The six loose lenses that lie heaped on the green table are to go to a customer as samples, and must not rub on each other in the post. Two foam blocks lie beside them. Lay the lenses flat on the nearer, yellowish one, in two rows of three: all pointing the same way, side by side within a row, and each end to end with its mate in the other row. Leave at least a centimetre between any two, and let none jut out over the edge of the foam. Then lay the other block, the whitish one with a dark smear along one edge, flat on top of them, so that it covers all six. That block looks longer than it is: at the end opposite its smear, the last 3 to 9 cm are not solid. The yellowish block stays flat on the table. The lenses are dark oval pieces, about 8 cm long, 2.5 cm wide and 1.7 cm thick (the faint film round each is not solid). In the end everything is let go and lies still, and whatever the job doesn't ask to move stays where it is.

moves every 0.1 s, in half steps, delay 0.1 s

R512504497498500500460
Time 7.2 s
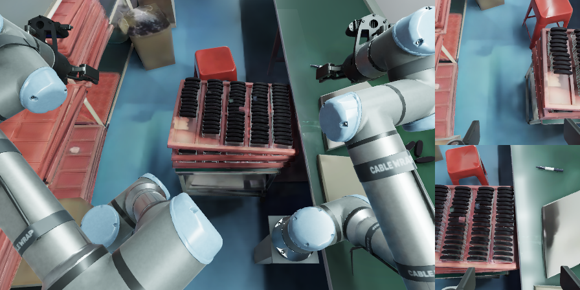C561 R582634380501587550600501496087 L398637381501589545600499499088

R522508496496498500460
R557520489490496499460
R586530483486494499490
R624540477480492498467
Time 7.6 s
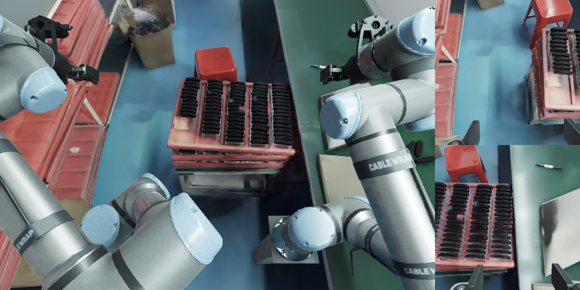C561 R586636379501588547600500497058 L398637381501589545600499499088

R655550471476490498482
R676556465472490500493
R690562462470490499493
R696564461468488499500
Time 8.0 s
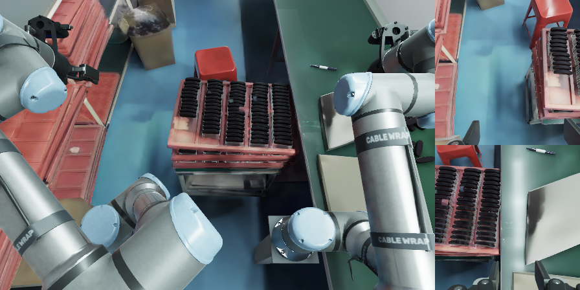C561 R605642376500593537600499501040 L398637381501589545600499499088

R698564459468488499500
R700566457468488499500
R700566457468488499500
R700566457468488499500
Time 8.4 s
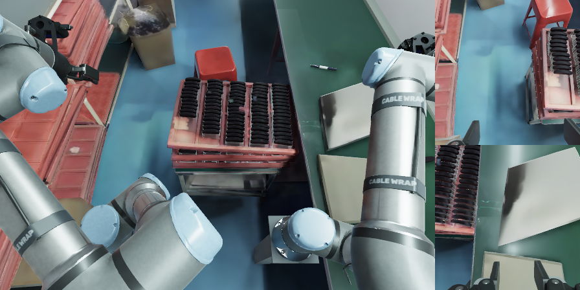C561 R628650371500597524600499506040 L398637381501589545600499499088

R700566457468488499500
R694564459468488497500
R690564460470488497500
R664556464474490498500
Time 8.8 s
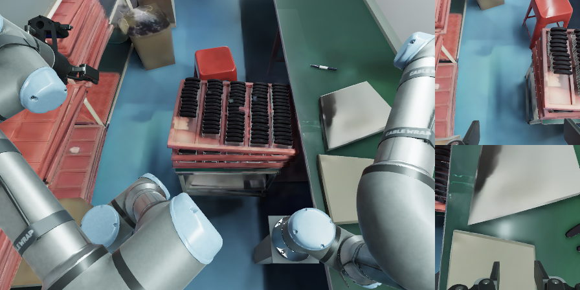C561 R652658366499599511599499511040 L398637381501589545600499499088

R639548470478492498500
R604534477484494499500
R576526482488496499500
R551516488492496499500
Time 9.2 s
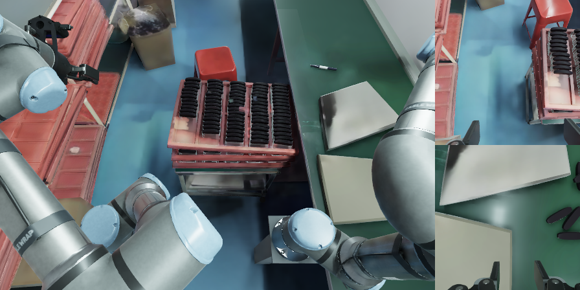C561 R668663363500600503599500515040 L398637381501589545600499499088

R535510493494498499500
R522506496
R512502497
R508502499
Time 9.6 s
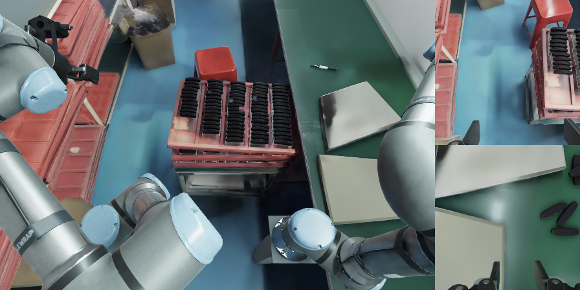C561 R672665362500600500599500515040 L398637381501589545600499499088

R504500498
hold
hold
hold
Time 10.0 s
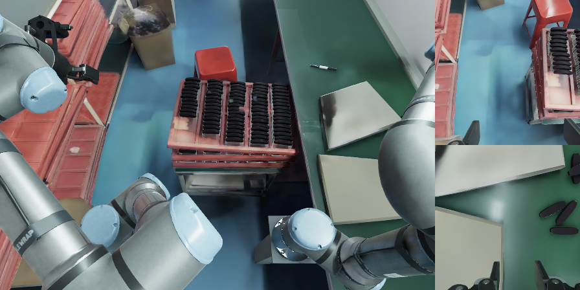C561 R672665362500600500599500515040 L398637381501589545600499499088

hold
R505508508500506500500
R513516517500510500500
R535538539500526500500
R553560561500540500500
R575584585500556500500
R592602602500568500500
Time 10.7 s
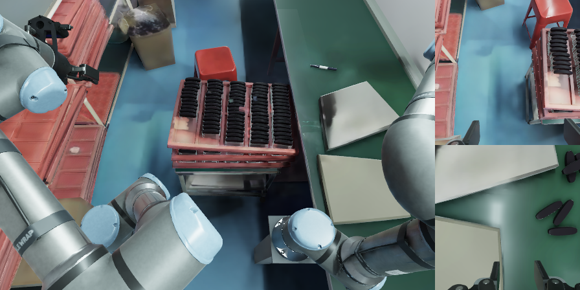C561 R677670367500600500600500504040 L398637381501589545600499499088

R602616615500576500500
R608624622500580500500
R612628626500584500500
R611630628500584500500
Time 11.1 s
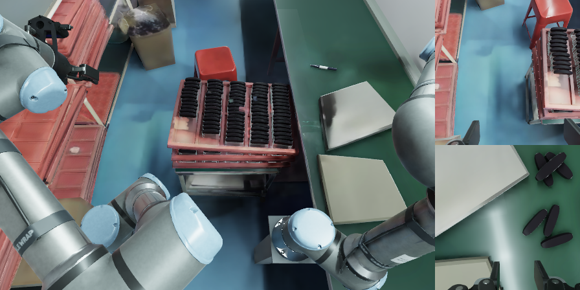C561 R687682379500600499597500476040 L398637381501589545600499499088

R613632628502586500500
R613632628502586500500
R610634624502582500500
R604638619500580500500
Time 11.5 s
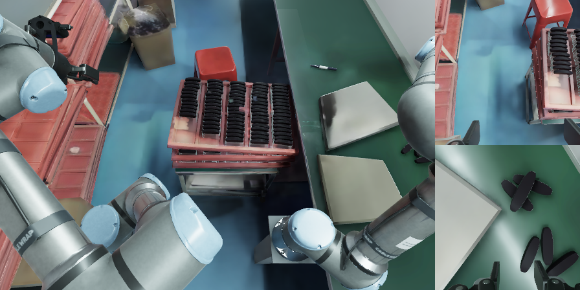C561 R703699396500600500580500440040 L398637381501589545600499499088

R580628591500572500500
R557620565500564500500
R533596539500550500500
R518576522500538500500
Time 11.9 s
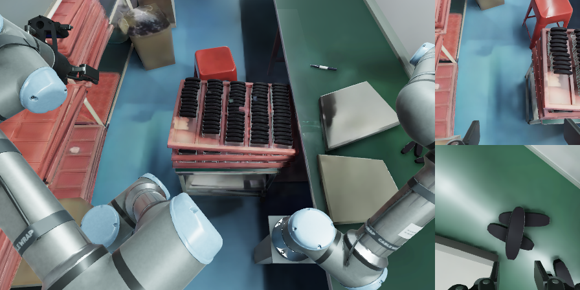C561 R712714407500600500559500419040 L398637381501589545600499499088

R509554511500524500500
R503536506500514500500
R502524502500508500500
R500516500
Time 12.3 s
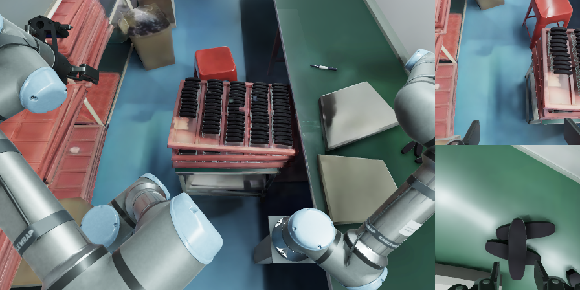C561 R713720408500600500551500414040 L398637381501589545600499499088

R498510500
R498506500
R498504500
R498504500
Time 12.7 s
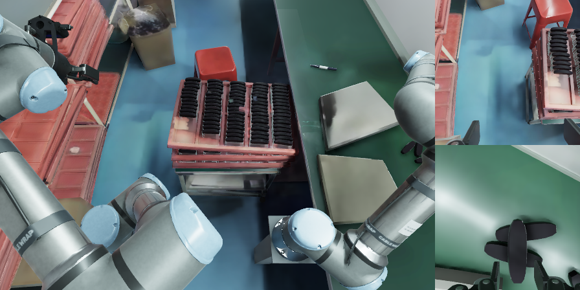C561 R713721408500600500550500414040 L398637381501589545600499499088

hold
hold
hold
hold
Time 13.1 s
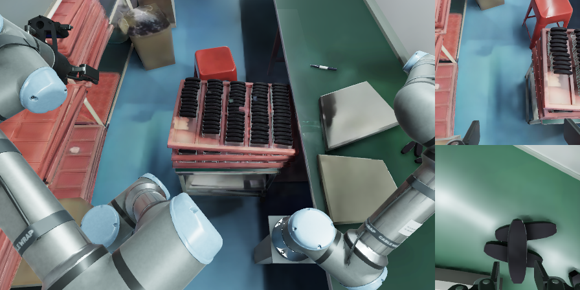C561 R713722408500600500550500414040 L398637381501589545600499499088

hold
R502502502501500492500
R506504503502500482500
R510508503501500468500
R514506505502500456500
R514508505501500460500
R512508505501500468500
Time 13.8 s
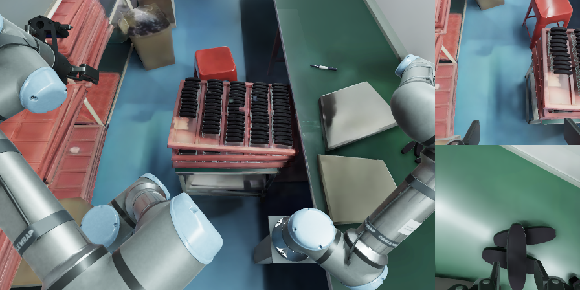C561 R714723409513599500550493414040 L398637381501589545600499499088

R510510503502500478500
R508512501501500488500
R508514501501500494500
R506516501
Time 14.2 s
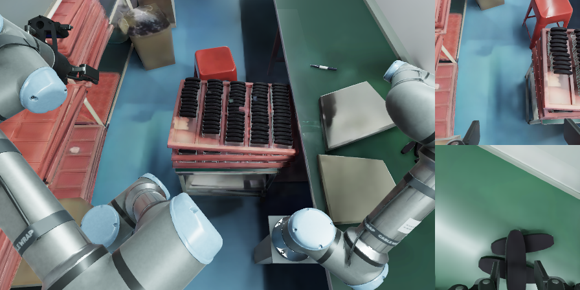C561 R715725409522598500549489414040 L398637381501589545600499499088

R506516501
R504518500
R504512498
R502508498
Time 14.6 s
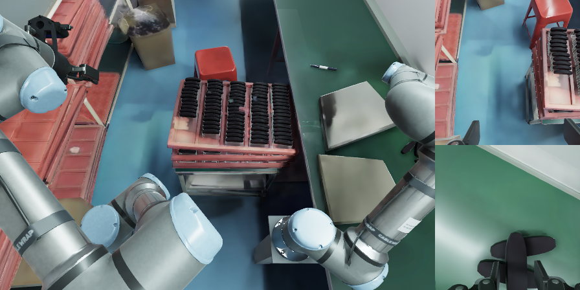C561 R716727409522598500549489414040 L398637381501589545600499499088

R502504498
hold
hold
hold
R502500498500500500460
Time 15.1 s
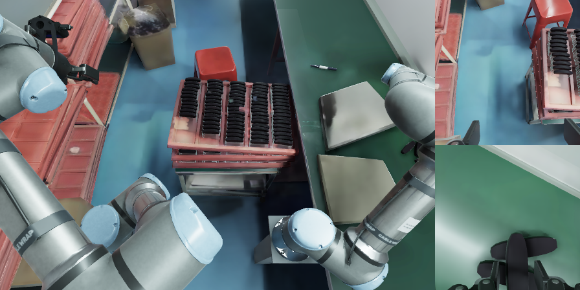C561 R716727409522598500549489414040 L398637381501589545600499499088

R502500498500500500460
R502500500500500500460
R500498500
R500498500500500500474
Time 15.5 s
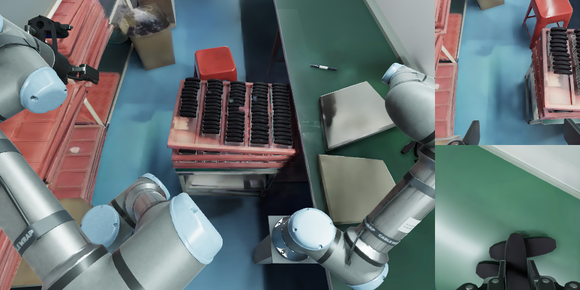C561 R716727409522598500549489414025 L398637381501589545600499499088

R500498500500500500475
R500498500500500500475
R500498500500500500475
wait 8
R500490502
R500480502
R496446498500492500490
R491418493498484502490
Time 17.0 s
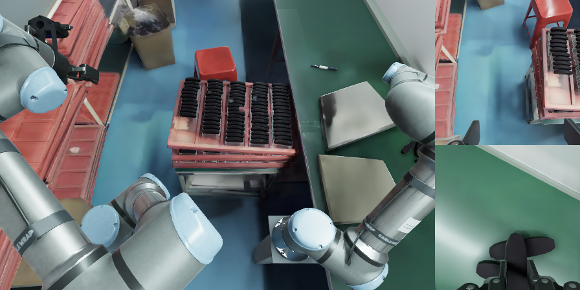C561 R716726409522598500549489414025 L398637381501589545600499499088

R453420458498474504490
R418430425495468506490
R383454392495462508490
R361476372495460510490
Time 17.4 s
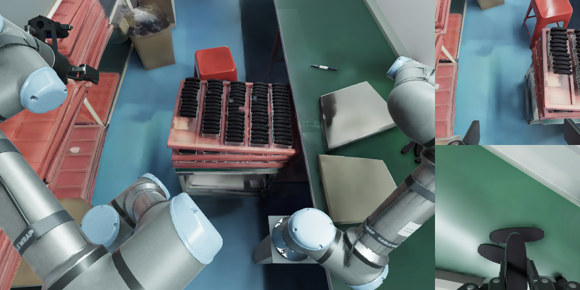C561 R710716403521598501559489420025 L398637381501589545600499499088

R347490360495458510490
R342498356495456510490
R338502354495456510490
R338504352495456510490
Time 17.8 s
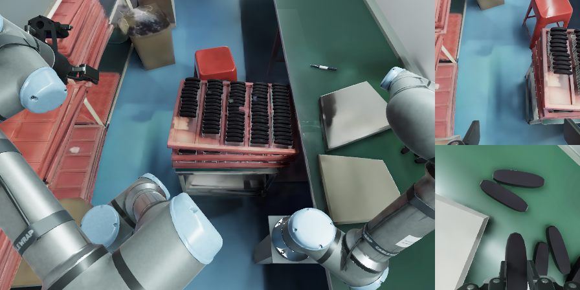C561 R695714389517599503570490430025 L398637381501589545600499499088

R336504351493456509490
R336506351493456507490
R336506351493454507490
R336506349495454508490
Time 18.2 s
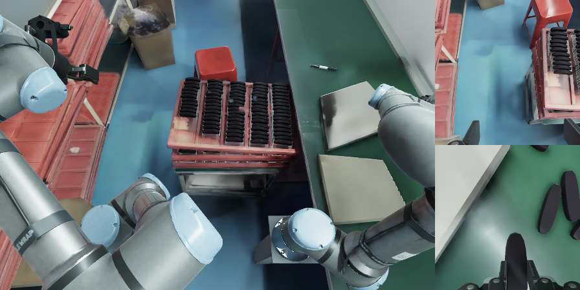C561 R673714369512599503584491446025 L398637381501589545600499499088

R338506350495454510490
R338506350495456510490
R338506350495456510490
R336506349493456509490
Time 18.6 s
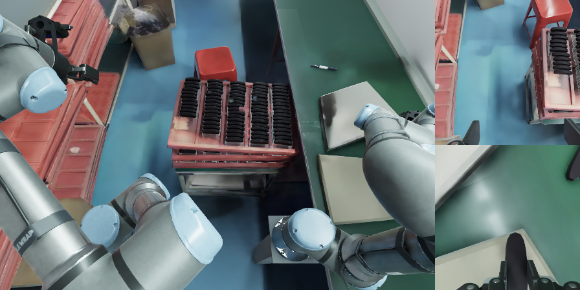C561 R656714353509600503592493461025 L398637381501589545600499499088

R336506349493456509490
R336508349493456509490
R344518354493456509490
R350530359495456510490
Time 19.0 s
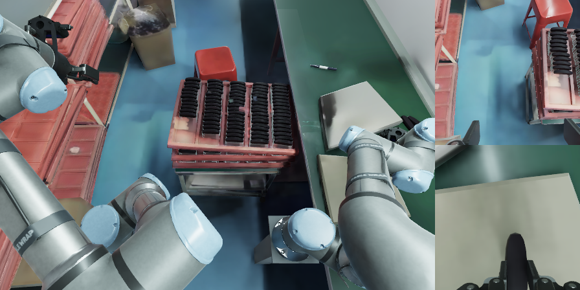C561 R634713333504600502598496481025 L398637381501589545600499499088

R387554394495460508490
R420574425495464508490
R454574456495474506490
R476566476498482504490
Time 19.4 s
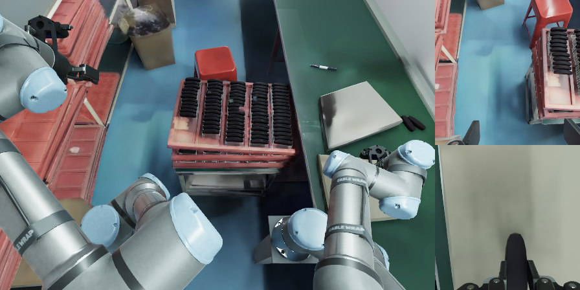C561 R621720321501600501600499497025 L398637381501589545600499499088

R487550489498490502490
R493538493
R494524495
R496518496
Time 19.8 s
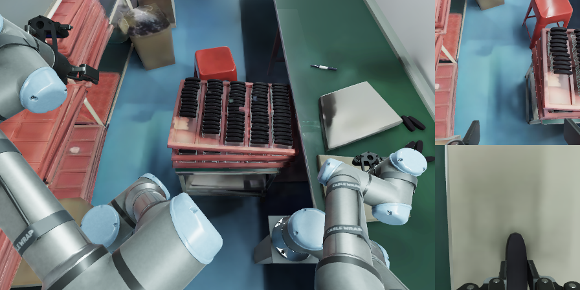C561 R620725320501600501600499501025 L398637381501589545600499499088

R496512498
R498508498
R498506498
R498504498
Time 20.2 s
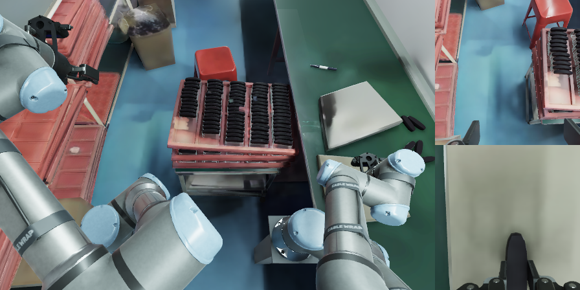C561 R620726320501600500600499501025 L398637381501589545600499499088

R496504498
R496504498
R496504498
R496504498
R496504496
R496504496
R496504496
R496504496500500502515
R496504496498500502515
R496492496498500502515
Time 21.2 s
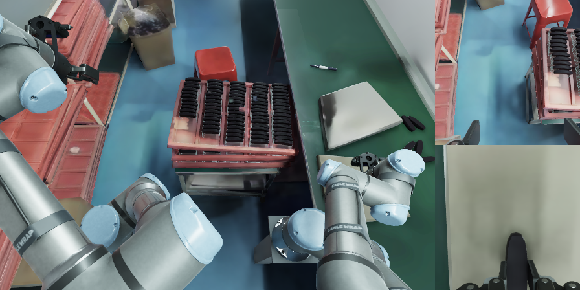C561 R620726320501600501600499501025 L398637381501589545600499499088

R498480496498500502515
R511452507500512502512
R525428518500522500500
R564434546500534500500
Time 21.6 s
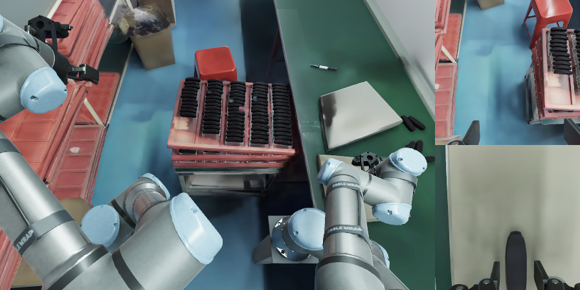C561 R621722320500600500600500499040 L398637381501589545600499499088

R602448573500540500500
R634468596500546500500
R657484612500548500500
R668494619500550500500
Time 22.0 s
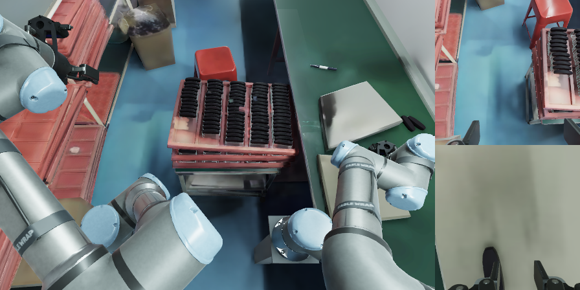C561 R633715329500600500598500482040 L398637381501589545600499499088

R674500621500552500500
R676504624500552500500
R678506624500552500500
R678506624500552500500
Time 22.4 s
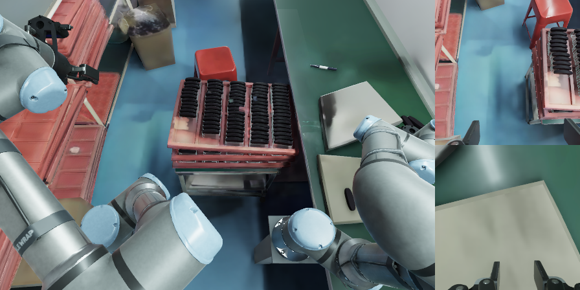C561 R654715344500600500592500461040 L398637381501589545600499499088

R678506624500552500500
R676506624500552502500
R676506624498552502500
R670512621498552502500
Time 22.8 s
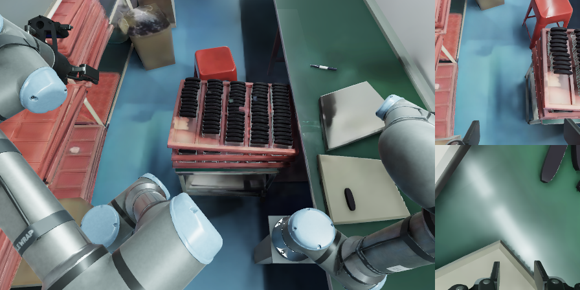C561 R675715359500600500582500442040 L398637381501589545600499499088

R665518617500550502500
R629540591500546500500
R593558566500542500500
R557562539500532500500
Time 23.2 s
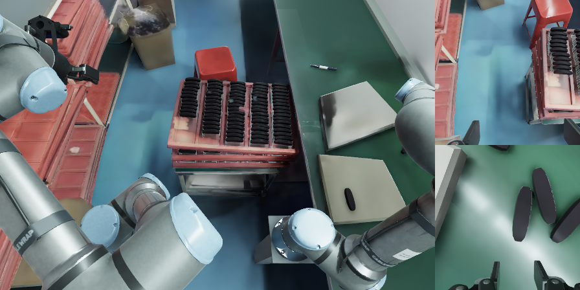C561 R693717372500600500568500427040 L398637381501589545600499499088

R530560521500524500500
R515548509500516500500
R508536505500510500500
R504524502
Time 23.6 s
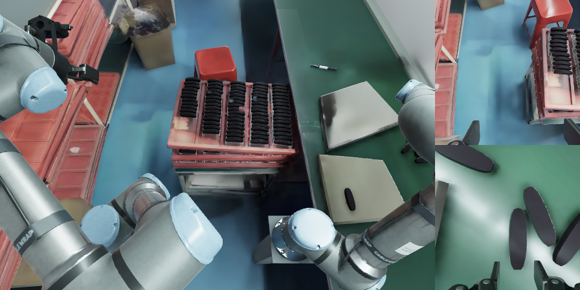C561 R697723375500600501561500421040 L398637381501589545600499499088

R500518500
R498512498
R498510498
R498508498
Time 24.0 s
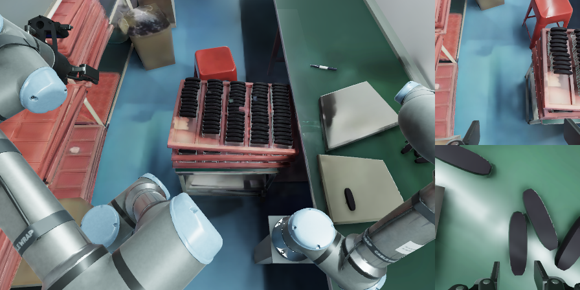C561 R697724375501600501560500420040 L398637381501589545600499499088

R498508498
R498506498
R498504498
hold
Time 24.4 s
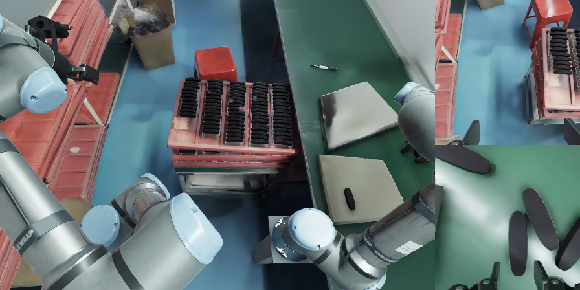C561 R697725375500600500560500420040 L398637381501589545600499499088

hold
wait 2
R508510503500498500493
R514522505500498500493
R518528506500498500493
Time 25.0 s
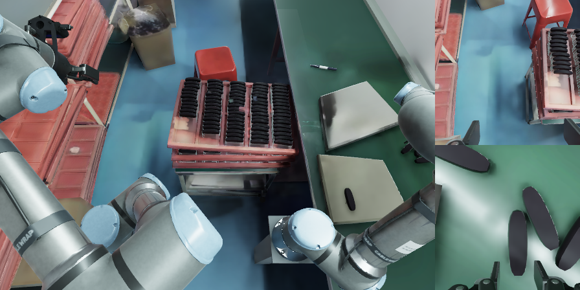C561 R697726375500600500560500420040 L398637381501589545600499499088

R517530508
R513528507
R510526505
R506524505
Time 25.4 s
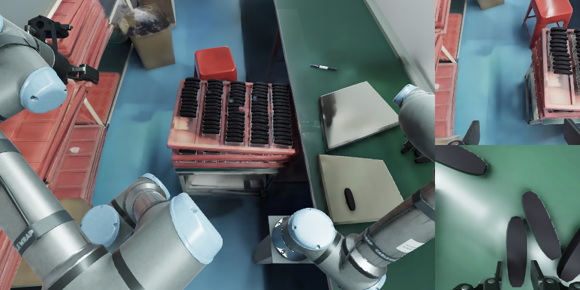C561 R699730375500600500560500420032 L398637381501589545600499499088

R504522502
R502518502
R500518500
R500512500
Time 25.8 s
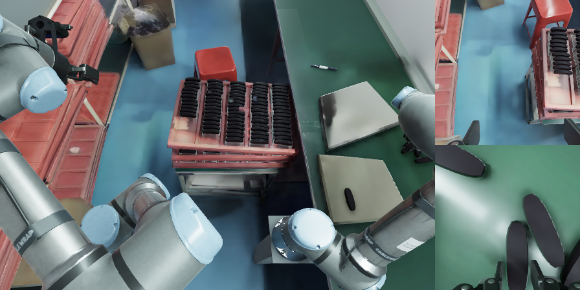C561 R699733376500600500560500420032 L398637381501589545600499499088

R500508500
R500504500
hold
hold
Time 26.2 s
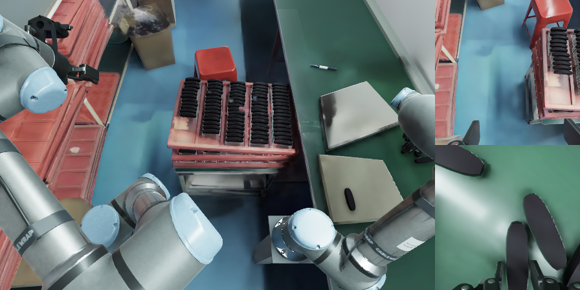C561 R699734376500600500560500420032 L398637381501589545600499499088

hold
R500500500500500500467
R500500500500500500467
R500500500500500500467
hold
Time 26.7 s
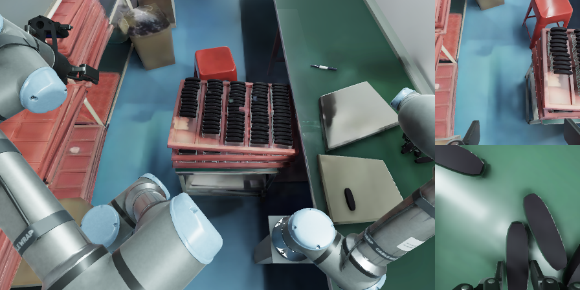C561 R699734376500600500560500420025 L398637381501589545600499499088

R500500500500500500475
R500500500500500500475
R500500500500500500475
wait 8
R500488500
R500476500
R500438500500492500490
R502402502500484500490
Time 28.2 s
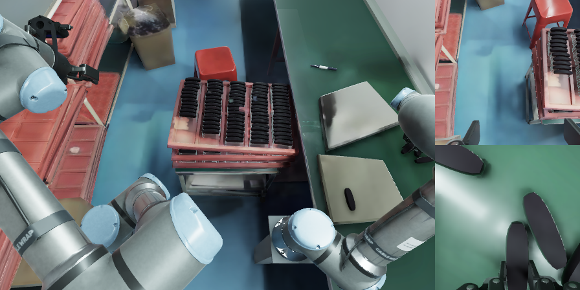C561 R699733375500600500561500420025 L398637381501589545600499499088

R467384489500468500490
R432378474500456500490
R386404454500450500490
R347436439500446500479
